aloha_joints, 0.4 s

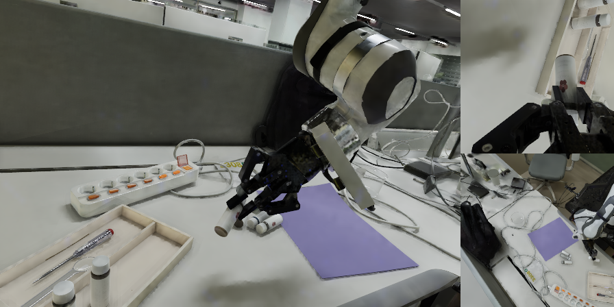R joints -20 9 16 -152 77 136 -51, 396 95 123, 13 69 -71, 35 64 68, 22. Camera 75 327 366, 80 -49 -36, -45 -87 18
[-0.350, 0.160, 0.272, -2.652, 1.342, 2.375, -0.891, 0.25]

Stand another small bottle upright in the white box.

[-0.269, 0.226, 0.360, -2.570, 1.337, 2.435, -1.592, 0.00]
